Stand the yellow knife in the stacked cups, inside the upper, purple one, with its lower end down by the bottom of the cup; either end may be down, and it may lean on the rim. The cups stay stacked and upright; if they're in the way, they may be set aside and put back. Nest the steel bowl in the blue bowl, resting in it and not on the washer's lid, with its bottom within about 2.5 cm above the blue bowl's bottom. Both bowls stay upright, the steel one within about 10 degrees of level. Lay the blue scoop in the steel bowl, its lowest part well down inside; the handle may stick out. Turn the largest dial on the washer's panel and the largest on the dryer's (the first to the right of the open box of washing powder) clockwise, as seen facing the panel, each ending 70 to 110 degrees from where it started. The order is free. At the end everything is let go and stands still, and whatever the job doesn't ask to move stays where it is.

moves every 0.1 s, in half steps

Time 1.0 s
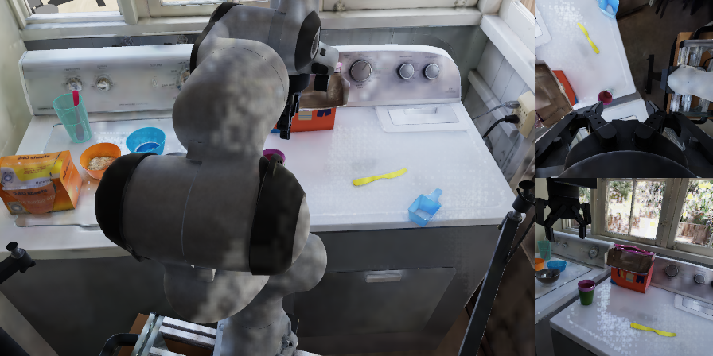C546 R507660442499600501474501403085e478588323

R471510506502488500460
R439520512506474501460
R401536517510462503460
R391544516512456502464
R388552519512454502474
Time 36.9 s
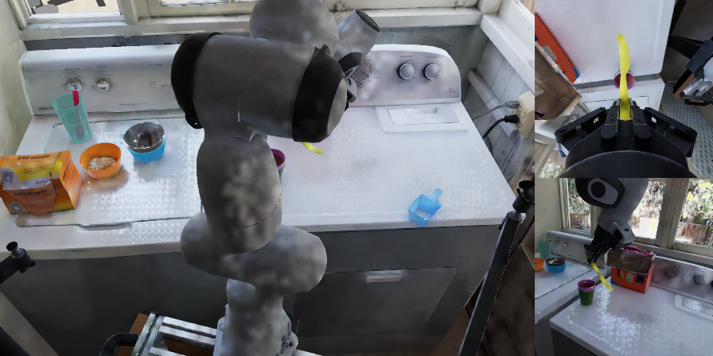C546 R503683470450586505488499401016e492579366

R466472501499508510490
R490488499
R504496501
R504496499
R504494501
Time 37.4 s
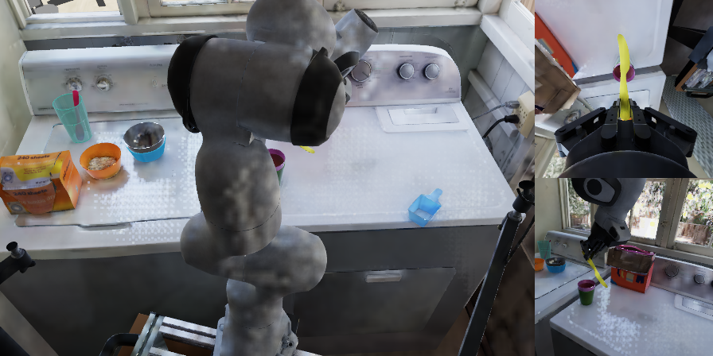C546 R500681470447585506485498401016e491579364

R502496500
hold
hold
hold
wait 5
R480492501502500514490
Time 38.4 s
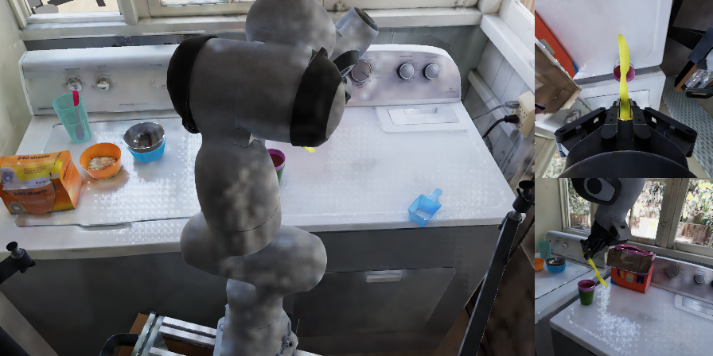C546 R500680470446584506485498401016e491579364

R458484504504500530490
R437476508508500547490
R427476512509500555490
R437498510508500547490
R459520508507500535490
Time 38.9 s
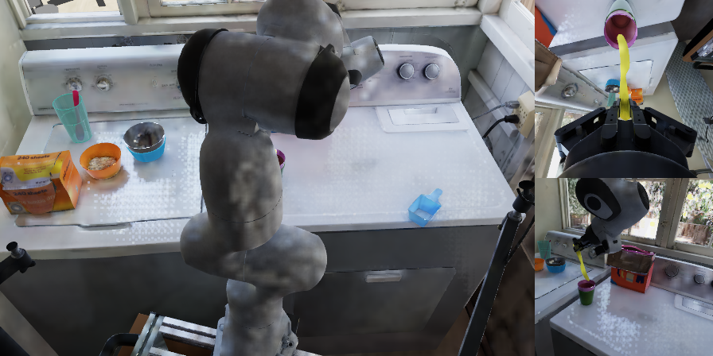C546 R485676471418557510486498401016e494580369

R489552506504500518490
R506568503
R517572504
R512564502
R513550504
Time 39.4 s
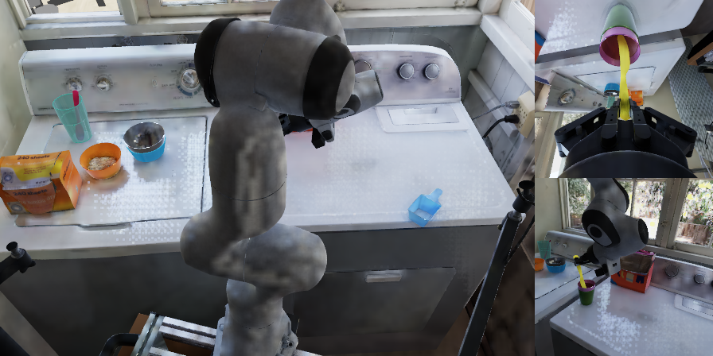C546 R486692470416553510487498401016e497582381

R510538503
R509530505
R510532503
R506522503
R503508504
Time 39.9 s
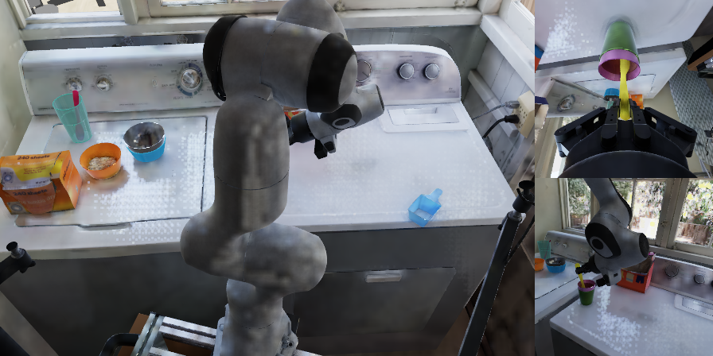C546 R488699470416553510487498401016e499584386

R501496506500502500524
R501498504500500500524
R498502502500500500524
R498502502500500500516
R500502502500500500507
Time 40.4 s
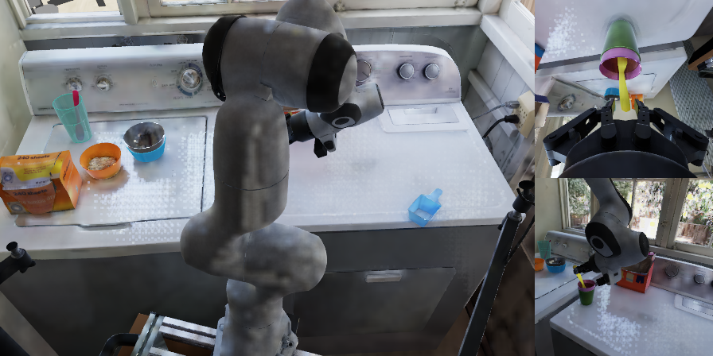C546 R488699471416553511486498401040e499584386

hold
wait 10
R524480497
R550462493
R578442482501496494500
R587440474503490490500
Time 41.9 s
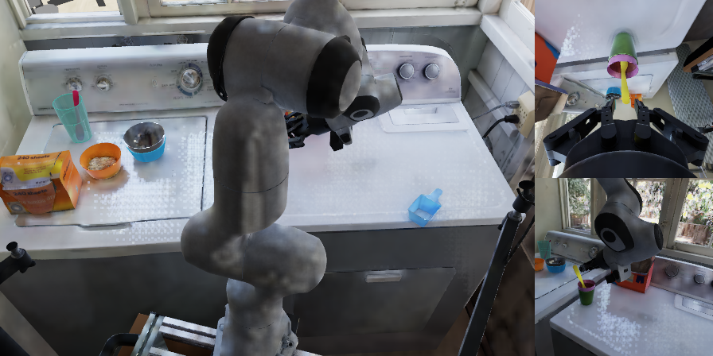C546 R497693470416554511487500401040e500583384

R598474465505480477500
R612510459508472469500
R617530456510468466500
R616526458512470468500
R618520458512470466500
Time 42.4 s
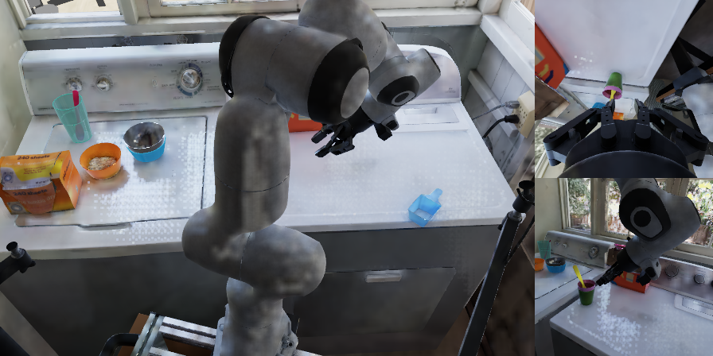C546 R529694459434575498515510402040e503584383

R617522456510470466500
R615522456510470466500
R618524460512470466500
R618522458512470466500
R617522456512472466500
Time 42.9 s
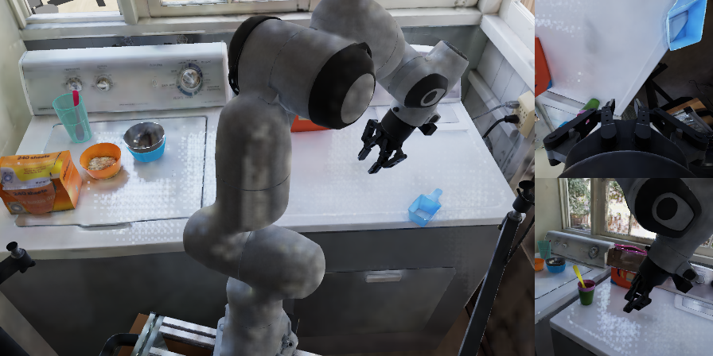C546 R560699448462592492545511411040e506584382

R615524456510472466500
R615524456512470466500
R616522460512470466500
R616522460512472466500
R596520465508476473500
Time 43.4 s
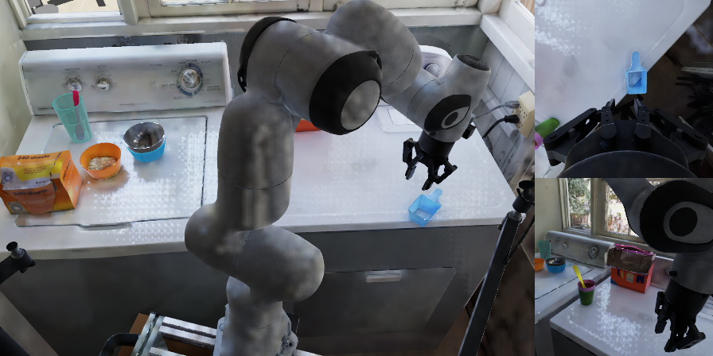C546 R590705438493600497569502427040e508584381

R577518472507480477500
R539508487504490487500
R509502495
R496498501
R498496502
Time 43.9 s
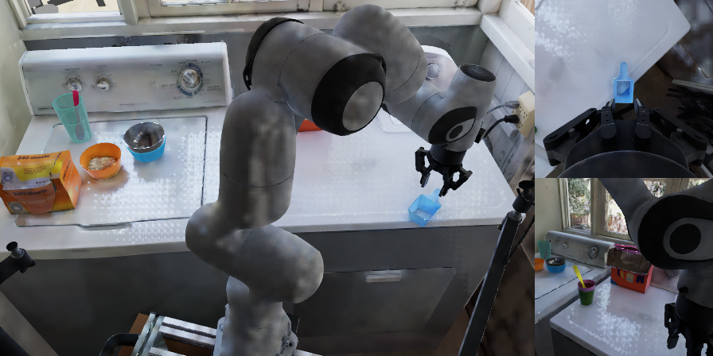C546 R598707436501600499573498432040e510585382

hold
hold
R514510516
R529526533
R543542551500502502500
R548546556500504502500
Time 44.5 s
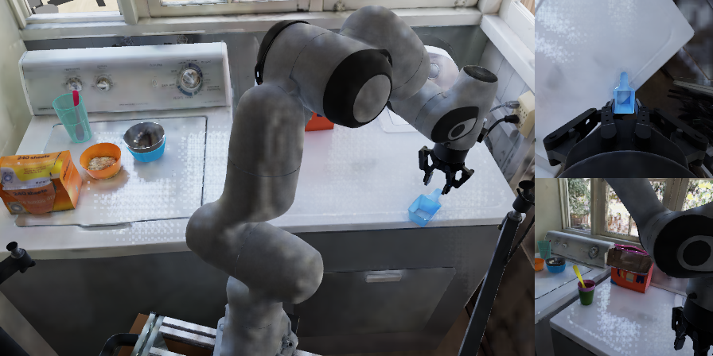C546 R603713442501600499572499431040e515589389

R543544547
R531548534
R514550516
R507546507
R500534500
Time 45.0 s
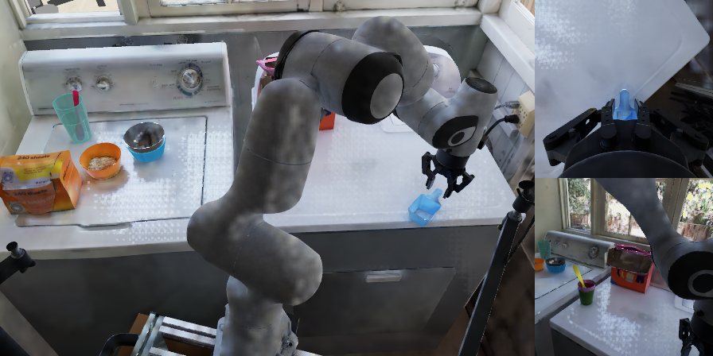C546 R608724448500600499572499430040e522597399

R500526500
R502514502500500500460
R502506502500500500460
R503500504500500500464
R500500500500500500473
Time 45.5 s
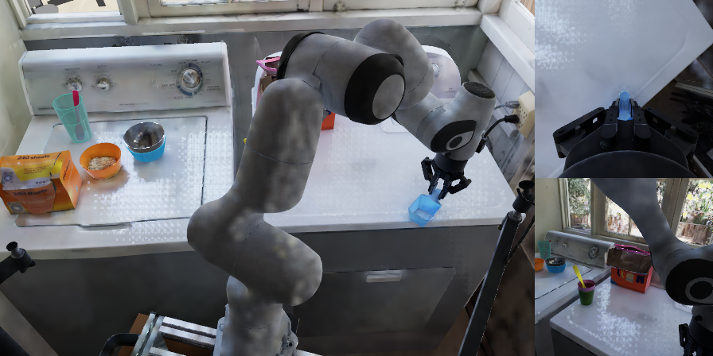C546 R609727448500600499572499430019e523598400

R500502500500502500481
R500502500500502500481
R500502500500500500481
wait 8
R500480500
R500458500
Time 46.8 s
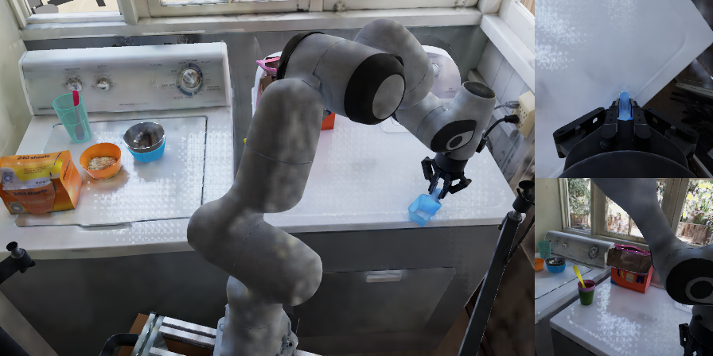C546 R609725448500600499571499430019e522597399

R488420500500498500490
R476396499500496500490
R432410501502488500490
R397436500502480500490
R375456498502476500490
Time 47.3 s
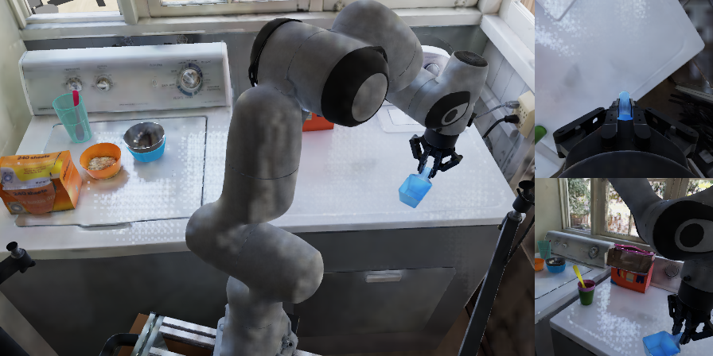C546 R594706450500600501579501439019e511587386

R383450499502478498490
R389446499502478498490
R385448499502478500490
R383450499502478500490
R385450497502480500490
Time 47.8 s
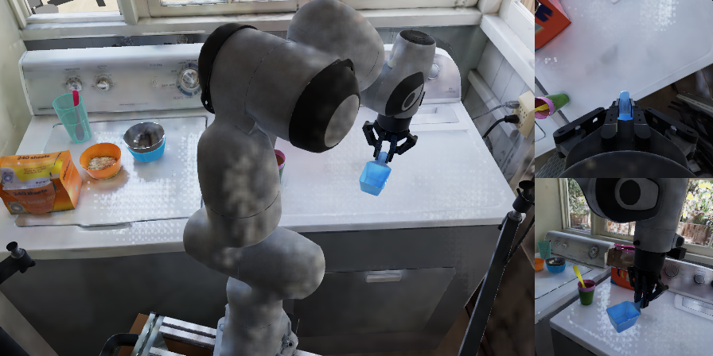C546 R564693451500600504590502457019e496580365

R385450499504480499490
R385450499504478499490
R385454501502478500490
R383458503502478500490
R382464510502478500490
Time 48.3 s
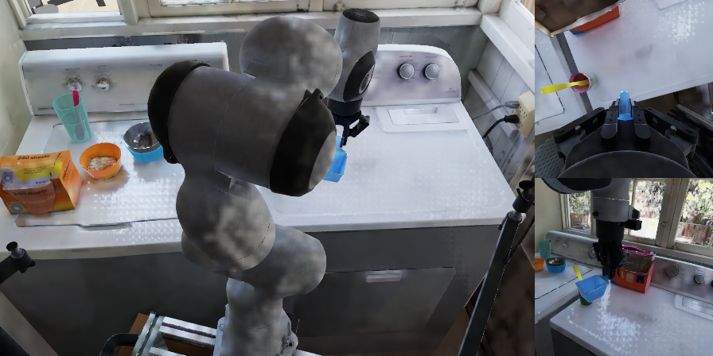C546 R534682453499600507597503477019e487580347

R380468510504478499490
R381474514504476499490
R379478518504476499490
R380486522502478500490
R380490526502478500490
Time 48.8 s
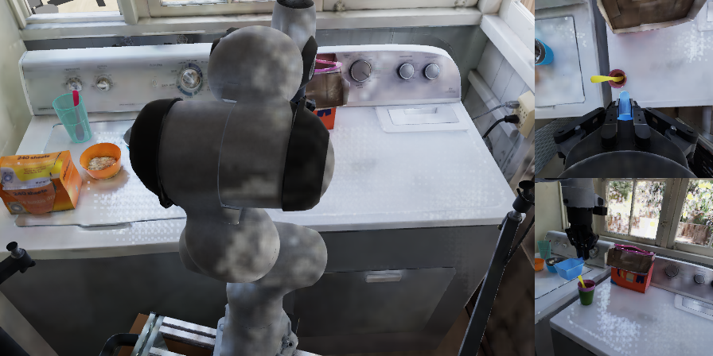C546 R502676459498600510600502500019e485582339

R383496528502476502490
R383500534504476501490
R386508539504476499490
R386512541504476499490
R389518543502478500490
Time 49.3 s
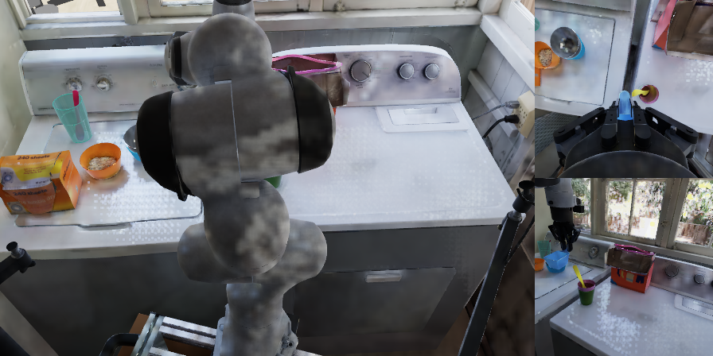C546 R472678468495599512597502523019e486580348

R391522547502478502490
R391526549502478500490
R392526551504476499490
R394526550504476499490
R396526550504478499490
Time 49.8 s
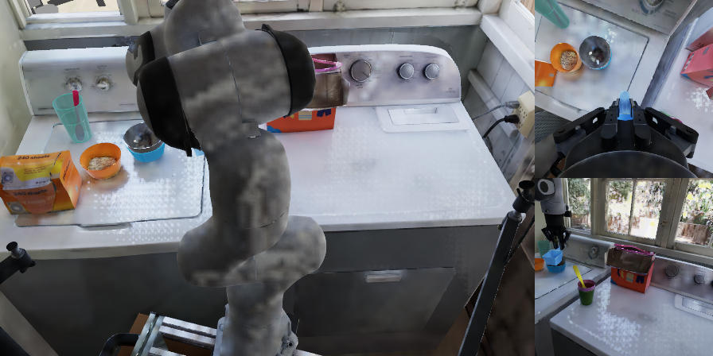C546 R443686481492599514590502544019e482580368

R396526550502478500490
R394526552504478499490
R394526552504478499490
R396526550504478497490
R413520542502480498490
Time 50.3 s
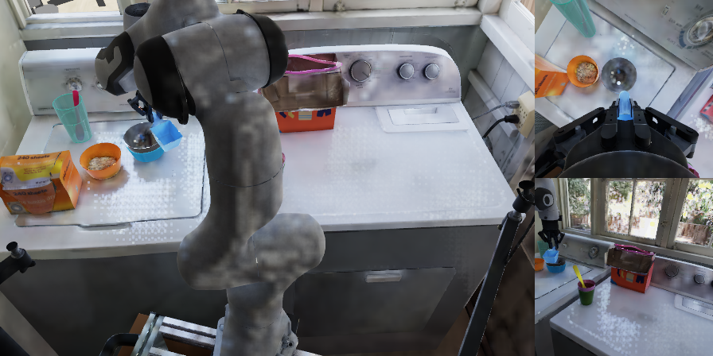C546 R415694493488598514579500562019e476585389

R430514538502484498490
R470504518502492498490
R493498505
R506494497
R506494497
